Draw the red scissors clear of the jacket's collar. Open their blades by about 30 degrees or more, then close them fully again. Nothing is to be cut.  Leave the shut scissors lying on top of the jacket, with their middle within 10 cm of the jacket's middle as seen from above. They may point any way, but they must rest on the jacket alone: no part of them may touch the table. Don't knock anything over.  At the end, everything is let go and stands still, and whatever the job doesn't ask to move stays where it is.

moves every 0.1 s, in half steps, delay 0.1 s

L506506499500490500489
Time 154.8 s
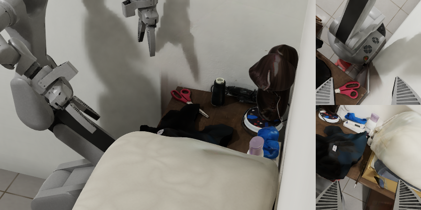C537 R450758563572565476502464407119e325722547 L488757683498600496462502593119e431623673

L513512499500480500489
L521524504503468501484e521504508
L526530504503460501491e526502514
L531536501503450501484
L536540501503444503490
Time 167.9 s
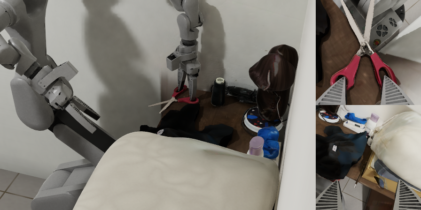C537 R450758563572565476502464407119e325722547 L530809677500600500445500584069e470670670

L500500500500500500488
L500500500500500500488
L500500500500500500488
L500500500500500500488
L500500500500500500488
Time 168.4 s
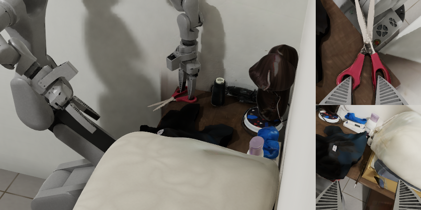C537 R450758563572565476502464407119e325722547 L530809677500600500445500584043e470670670

L500500500500500500488
L500500500500500500488
L500500500500500500488
L500500500500500500488
L500500500500500500488
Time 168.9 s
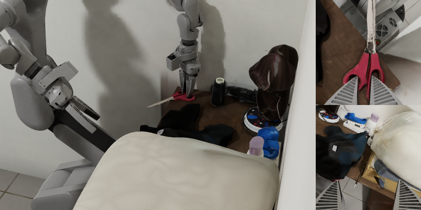C537 R450758563572565476502464407119e325722547 L530809677500600500445500584021e470670670

L500500500500500500489
L500500500500500500489
L500500500500500500494
L500500500500500500494
L500500500500500500494
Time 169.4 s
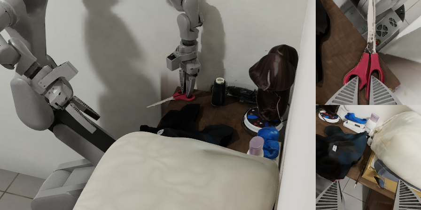C537 R450758563572565476502464407119e325722547 L530809677500600500445500584021e470670670

L500500500500500500504
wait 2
L498484496500498500500
L498466495
L501442482500486500500
L499428470499474503500
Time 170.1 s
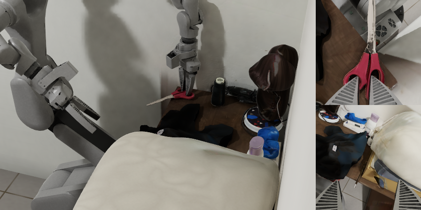C537 R450758563572565476502464407119e325722547 L528804676499600500442499581021e469667670

L506438455500456504500
L509452448500442504500
L508470446501438506500
L509478448501438506500
L508484444501436506500
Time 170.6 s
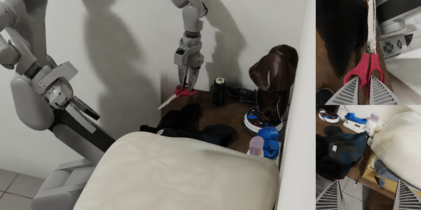C537 R450758563572565476502464407119e325722547 L529794662493600496411496546021e465662668

L501488445501436508500e487524471
L496492443500436511500e485530467
L490494439500438511500
L480496432500438511500
L475496426500436511500
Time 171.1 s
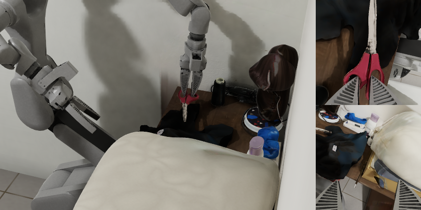C537 R450758563572565476502464407119e325722547 L529791646489599490401488491021e463666662

L473500431501444508500
L475504439501452508500
L479514453501464506500
L481524463500474504500e491536480
L486528478501486502500e492534482
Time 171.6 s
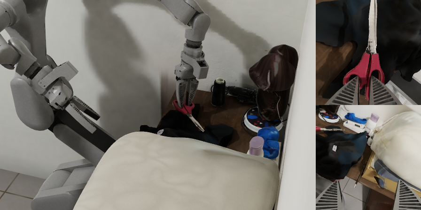C537 R450758563572565476502464407119e325722547 L524793632488598484413482454021e461672658

L488530488
L492522493
L494516496
L497508497
L497504497
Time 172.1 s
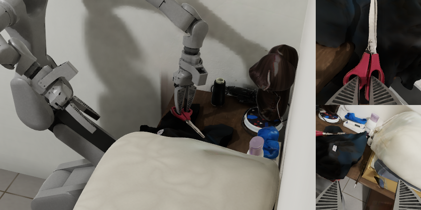C537 R450758563572565476502464407119e325722547 L523797631488598485414483453021e460676656

L497500497
hold
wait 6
L500502500
L500504500
L499506498
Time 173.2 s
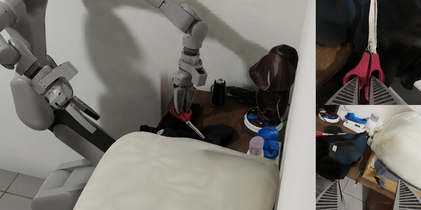C537 R450758563572565476502464407119e325722547 L522797631488598485414482452021e460676656

L499506498
L499508498
L499508498
L497508499
L497508499
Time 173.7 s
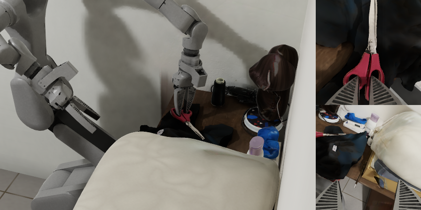C537 R450758563572565476502464407119e325722547 L522798630488598485414483452021e460677656

L497508499
L497508499
L497508499
L498508496
L498510496
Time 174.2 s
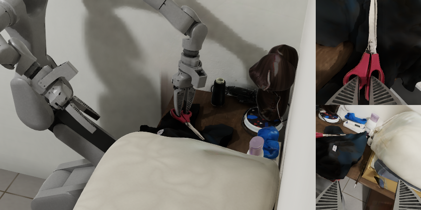C537 R450758563572565476502464407119e325722547 L522799630488598485414483452021e460678656

L498510496
L500500500
L500500500
L500500500
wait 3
L498500501500500500514
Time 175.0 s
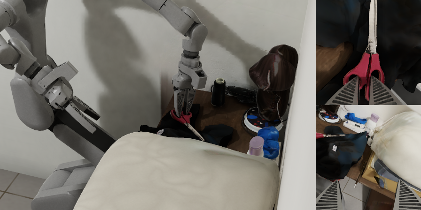C537 R450758563572565476502464407119e325722547 L522800630488598485414483452021e460678656

L499500503500500500508
hold
hold
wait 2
L503490501
L503482503
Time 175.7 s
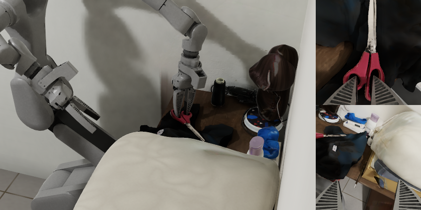C537 R450758563572565476502464407119e325722547 L522799630488598485414483452029e460677656

L502464505
L504450509
L503432512
L499422518
L495430518
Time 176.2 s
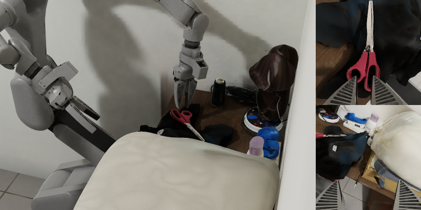C537 R450758563572565476502464407119e325722547 L523787632488598485414482452029e458670656

L491444515
L492462510
L494472507
L496486502
L497494499
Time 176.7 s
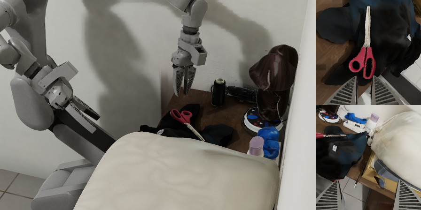C537 R450758563572565476502464407119e325722547 L522778635489598485414483452029e456662657

hold
hold
hold
hold
hold
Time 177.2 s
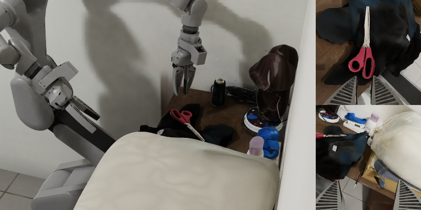C537 R450758563572565476502464407119e325722547 L521778635488598485414482452029e455662657

hold
hold
hold
hold
hold
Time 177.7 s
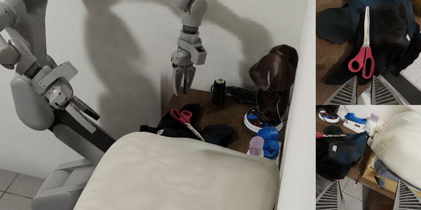C537 R450758563572565476502464407119e325722547 L521778635488598485414483452029e455662657

hold
hold
hold
hold
hold
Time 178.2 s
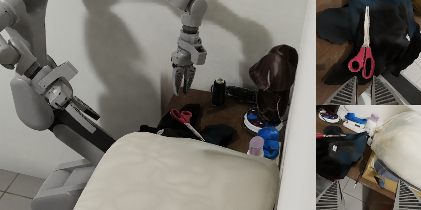C537 R450758563572565476502464407119e325722547 L521778635488598485414483452029e455662657

done
